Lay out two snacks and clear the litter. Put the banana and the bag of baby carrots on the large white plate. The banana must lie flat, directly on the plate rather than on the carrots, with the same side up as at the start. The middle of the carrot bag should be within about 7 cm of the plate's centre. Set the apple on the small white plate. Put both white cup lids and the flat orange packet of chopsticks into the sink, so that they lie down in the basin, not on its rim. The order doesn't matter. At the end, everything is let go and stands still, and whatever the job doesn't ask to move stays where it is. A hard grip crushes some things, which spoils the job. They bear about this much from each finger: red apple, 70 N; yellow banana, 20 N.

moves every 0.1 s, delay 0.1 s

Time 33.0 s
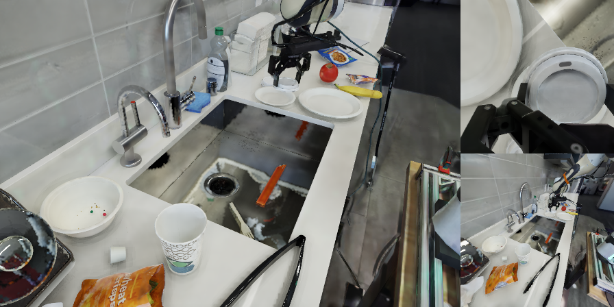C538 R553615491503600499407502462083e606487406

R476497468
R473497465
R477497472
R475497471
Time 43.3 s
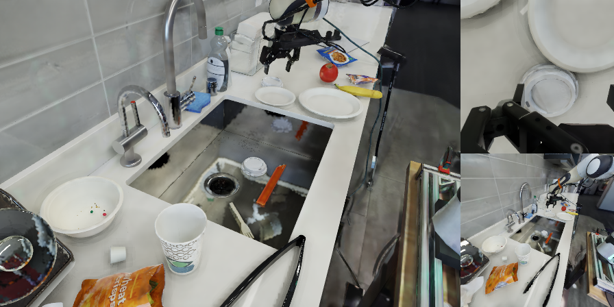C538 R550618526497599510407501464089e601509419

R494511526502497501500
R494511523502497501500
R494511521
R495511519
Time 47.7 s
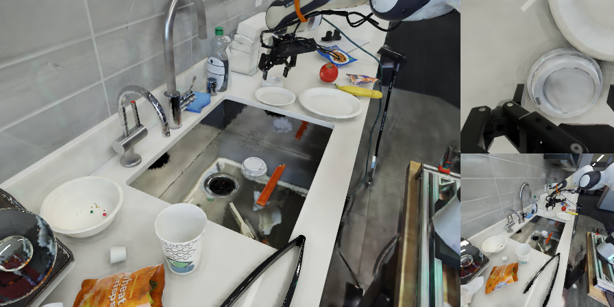C538 R550628535497599510408501461089e600525424

R495514506
R495512506
R495513506
R495514506
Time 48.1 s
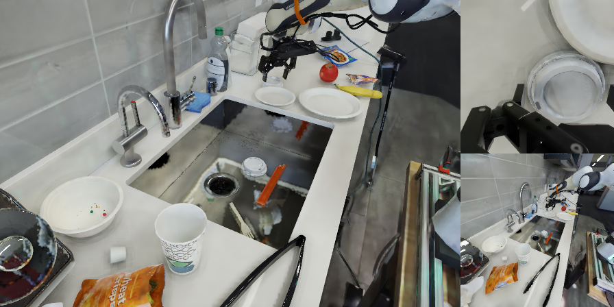C538 R550630534497599510408501461089e600526425

R495512506
R495510507
R495508507
R495507507
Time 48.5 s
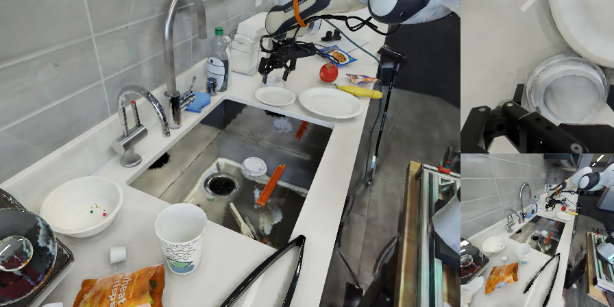C538 R550631534497599510408501461089e600527425

R495507507
R495507507
R495506506
R495504506
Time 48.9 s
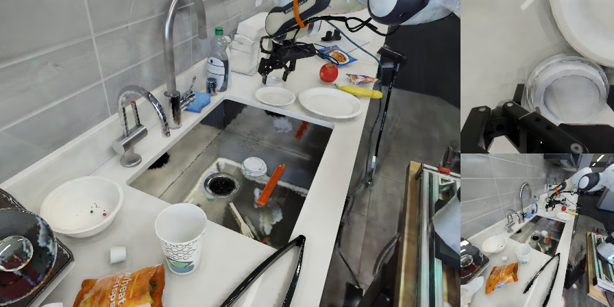C538 R550632535497599511408501461089e600528425

R496502505
R497500503
R498499501
hold
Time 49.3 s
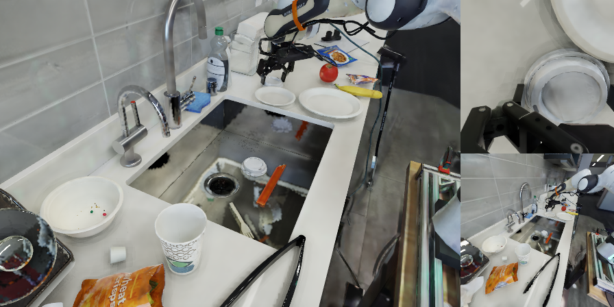C538 R549633536496599512408501461089e599530425

hold
R501499499
R502500498
R502500498
R502500498
R502500498
R502500498
R502500498
R502500498
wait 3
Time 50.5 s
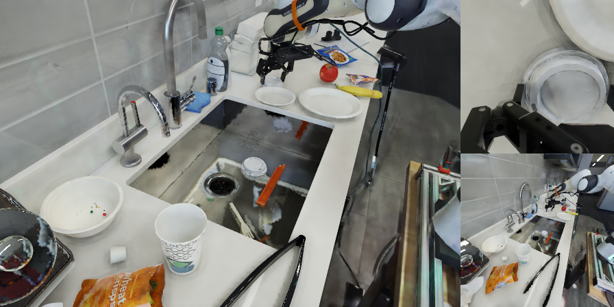C538 R548633536496599512408501461089e599530425

R501500499500501500460
R501499500500501500460
R501499500500501500460
R501500499500500500460
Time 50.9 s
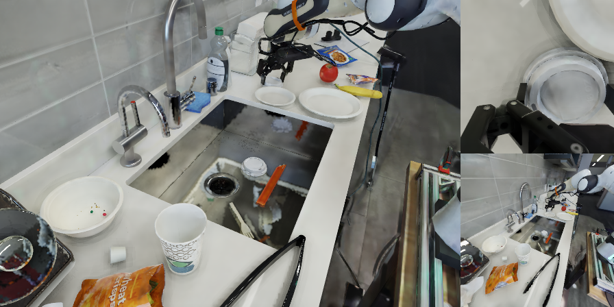C538 R548633536496599512408501462084e599530425

R501500499500500500460
R501500499500500500460
hold
hold
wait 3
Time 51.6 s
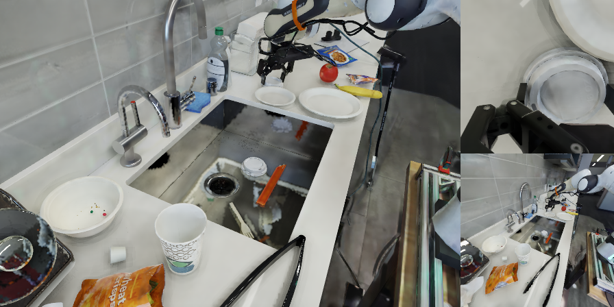C538 R549633536496599512408501462084e599530425

hold
hold
hold
hold
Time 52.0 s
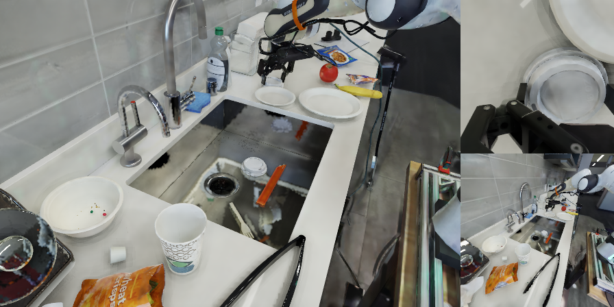C538 R549633536496599511408501462084e599530425

hold
R499488505
R499477508
R497456504
R494439498
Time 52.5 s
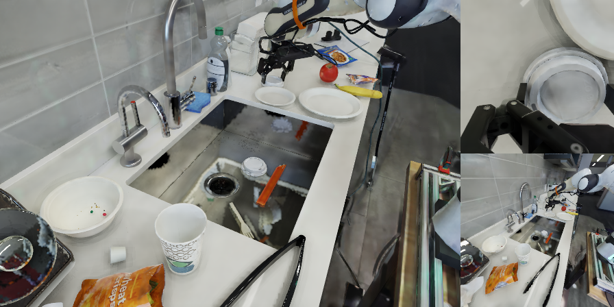C538 R549631537496599512408501462084e599528425

R487446482
R481461467
R476478455
R482490462
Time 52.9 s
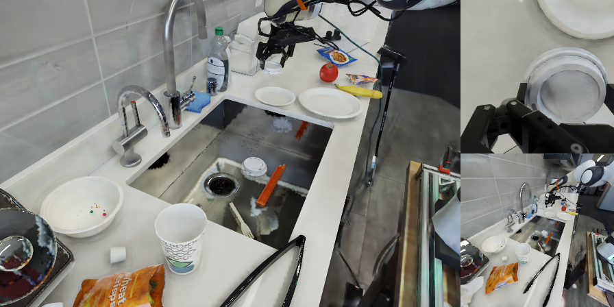C538 R545616534495599513408500462084e599518422

R483495463
R484497464
R481496461
R485495469
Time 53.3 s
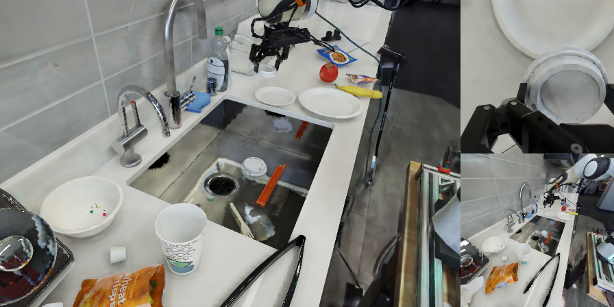C538 R537616521495599511408500462083e596509416

R483493467
R481493466
R478493462
R482494471
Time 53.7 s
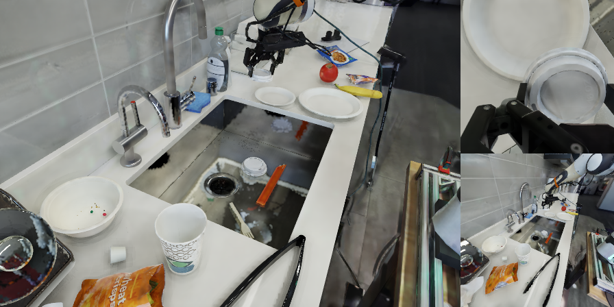C538 R532616511495599510407499462083e594503412

R481493470
R480493469
R477493465
R482494472
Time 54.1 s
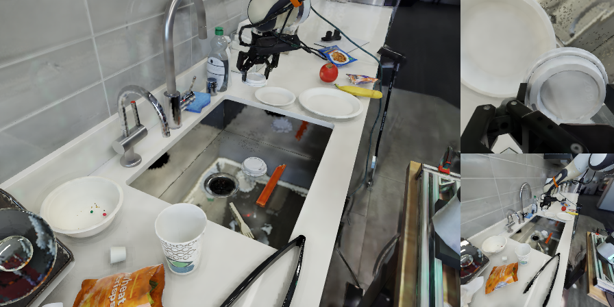C538 R527616502495599510407499462083e592499408

R480493471
R480493470
R476493466
R481493474
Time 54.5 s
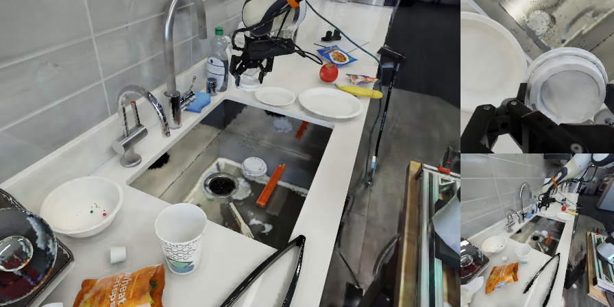C538 R521616492495599509407499463083e590496403

R480494473502499498490
R479495472503499498490
R476497468503499498490
R480496476503498499490
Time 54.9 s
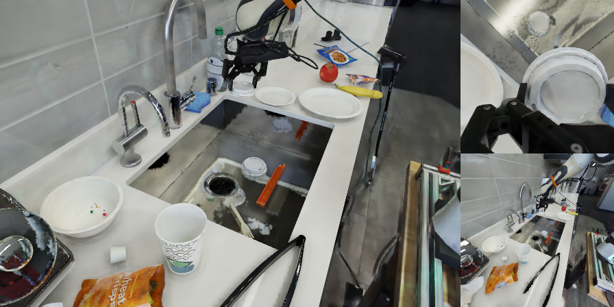C538 R515616482495599509407499463083e588493399

R479503475503498499490
R479509476503499499490
R477515473503499499490
R481512481503499499490
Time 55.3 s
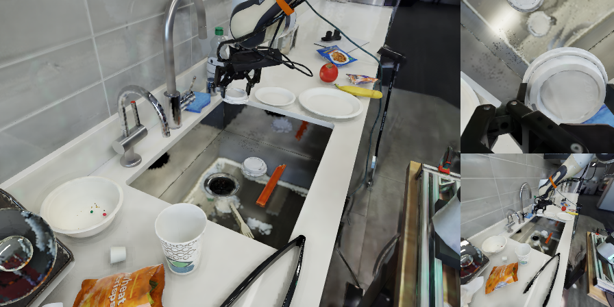C538 R510618472495599509407499463083e586492395

R483520486503498499490
R484529492503498499490
R484540494503498499490
R485534498503498499490
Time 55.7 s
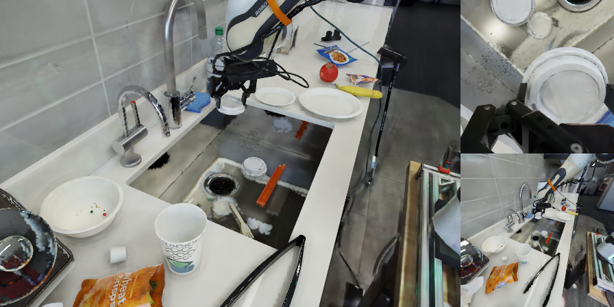C538 R507625464495600509407499463083e583494394

R486539502503498499490
R487541506504498499490
R487545508504499499490
R486537510503498499490
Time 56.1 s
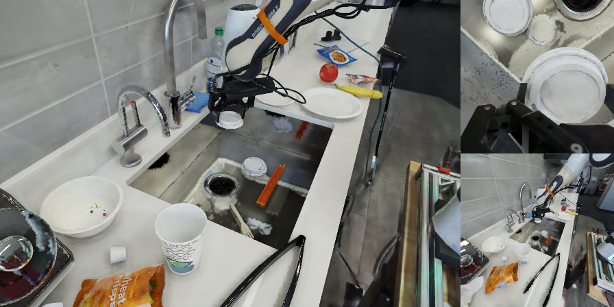C538 R507635462496600509407499463083e580498395

R484539510503498499490
R482542511503498500490
R482547511503498500490
R482539511503498500490
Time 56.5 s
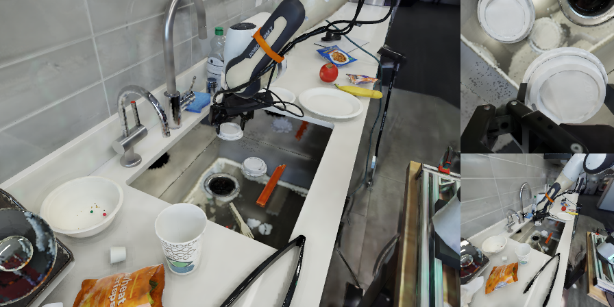C538 R507647462496600509407500463083e576506397

R482542511503498500490
R482542511503498500490
R482542510503498500490
R482535510503499500490
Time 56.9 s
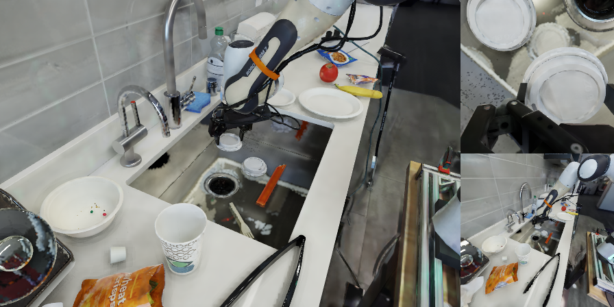C538 R508657462497600509407500463083e574513399

R482531509503499501490
R482527509503499501490
R483524509502498501490
R483521508
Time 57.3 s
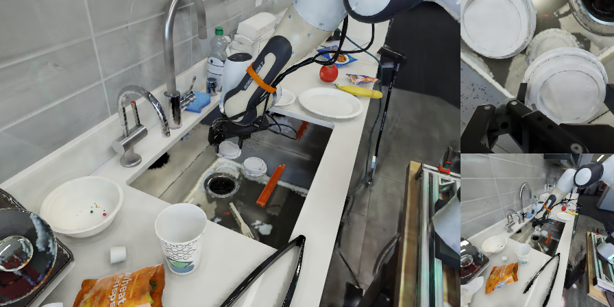C538 R507665462497599510407501463083e572520400

R483519508
R484517508
R484516508
R485515507
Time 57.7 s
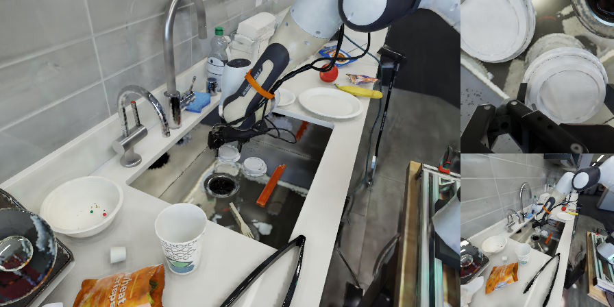C538 R507669463497599510407501463083e571524401

R485515507
R485515507
R485512507
R485510507
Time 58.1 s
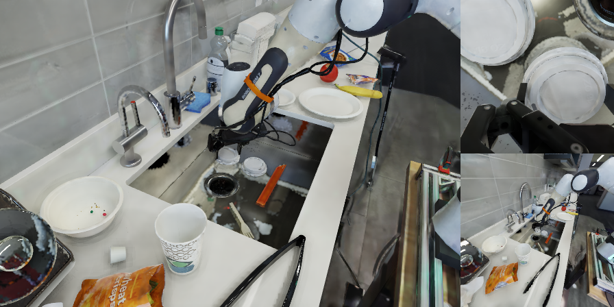C538 R507671463497599510407501463083e571525401

R485508507
R486507506
R486506506
R486506506
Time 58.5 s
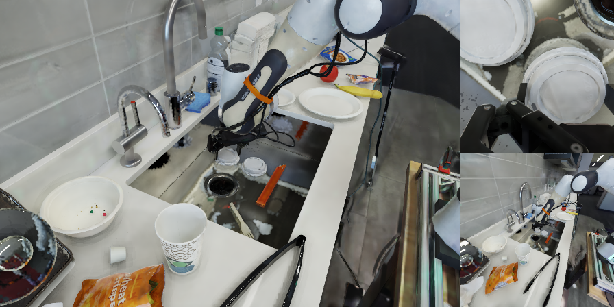C538 R506672463497599510407501463083e570527401

R487505506502499501514
R488503505502499501506
R491499505502499500506
R494497504
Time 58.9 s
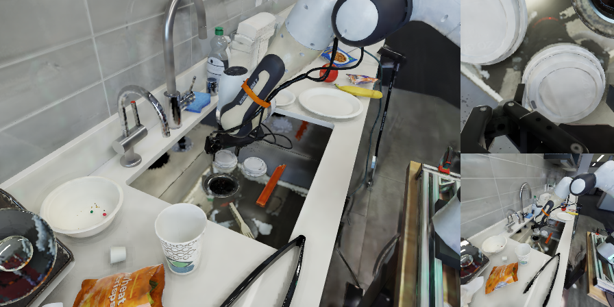C538 R504675463496599511408500462088e570529401

R498496503
R502497502
R504499500
R504499499
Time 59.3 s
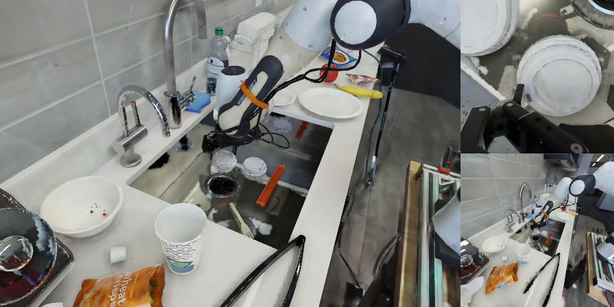C538 R502674465495599512408501461089e569530401

R503499498
R502499497
R502499498
R501499498
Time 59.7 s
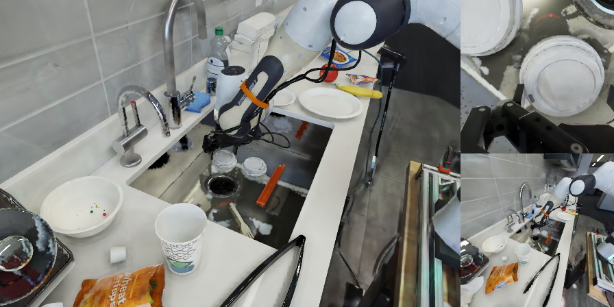C538 R503674465496599512408501461089e569530401

R501499499
R501498499
R501498499
R501498499
R501498499
R501498499
R501498499
R501498499
R501498499
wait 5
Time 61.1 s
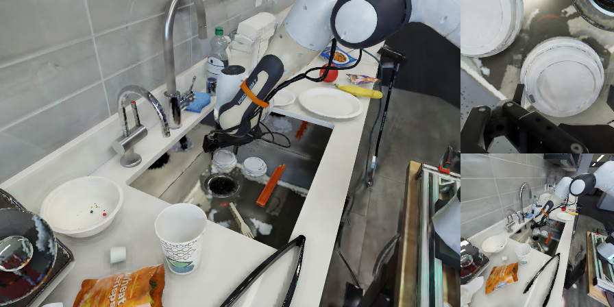C538 R503674464497599512408501462089e569530401

hold
R499488500
R499476500
R499453500
R501435499
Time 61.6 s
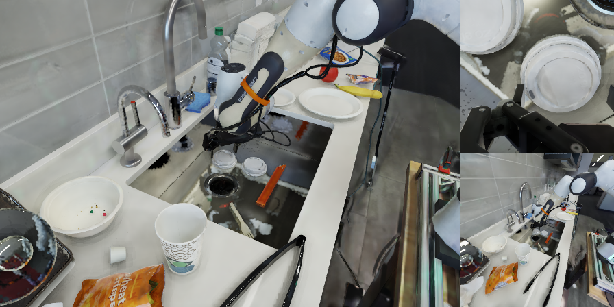C538 R502669465496599512408501462089e570525400

R503421498
R505415496
R506415495
R507417494
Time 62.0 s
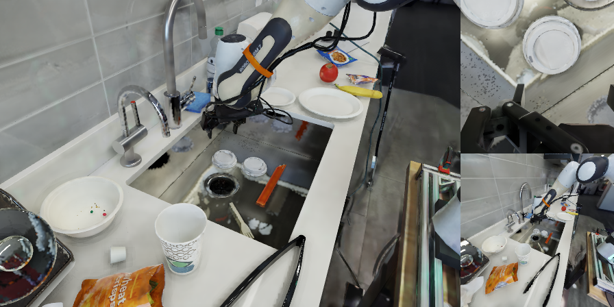C538 R501646466496599513407501463089e574510397

R512420498
R517423503
R529431514499499500500
R538438523499500500500
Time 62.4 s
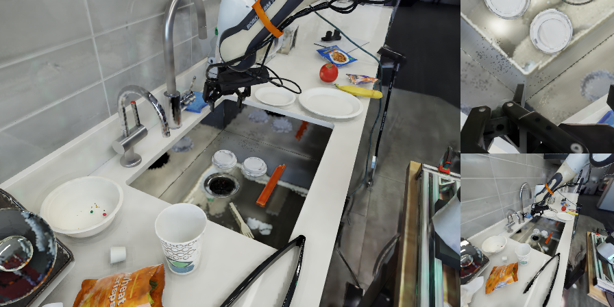C538 R504624467497599513407502464089e580496393

R542457528
R542473529498500501500
R538485528498500502500
R525494520
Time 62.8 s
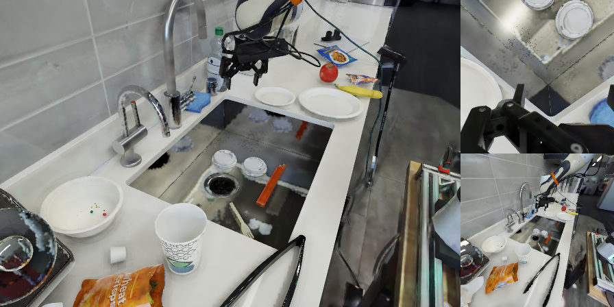C538 R517610476499599513406503467089e588487391

R523497521498499502500
R523498523498499502500
R527498527498500502500
R522497524
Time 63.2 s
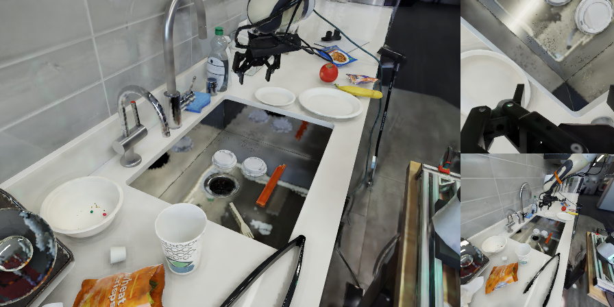C538 R526609482500599512405503469089e592485394

R523496526
R524496527499499503500
R527496530499499503500
R521496526
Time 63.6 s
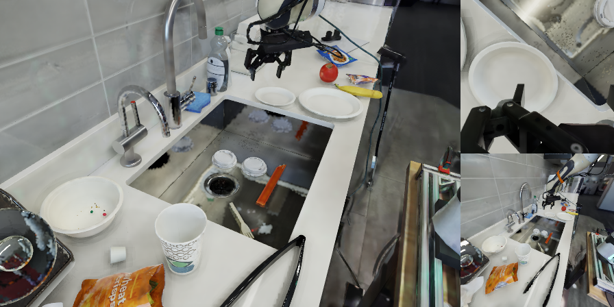C538 R537608490500599511404503472089e595485396

R522496528499499503500
R522496529499499503500
R525495533499500502500
R519496530
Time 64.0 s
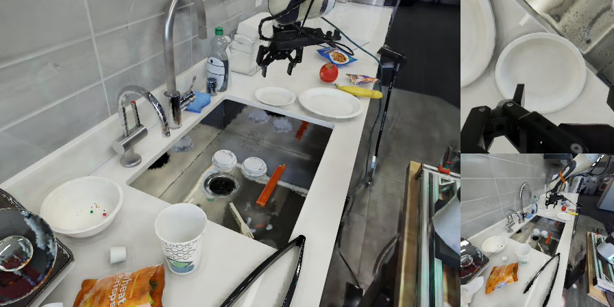C538 R546608496500599511404503474089e597485398

R519497532
R520498534500499503500
R524500538
R518501534500499503500
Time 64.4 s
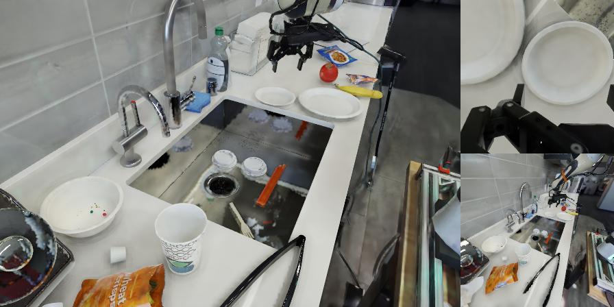C538 R555606503500599511403503476089e600485401

R520503536
R520504538499499502500
R524504542499499502500
R518504538
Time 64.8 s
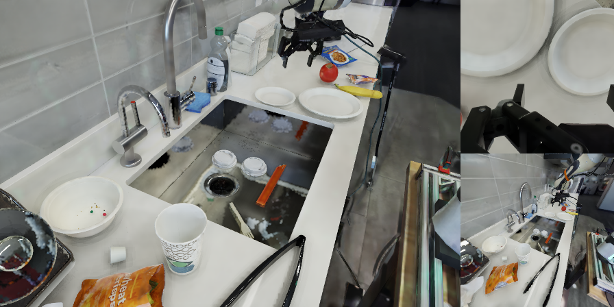C538 R565604510500600510402503478089e603486403

R519505540500499502500
R520505541
R524505543500499502500
R519505538
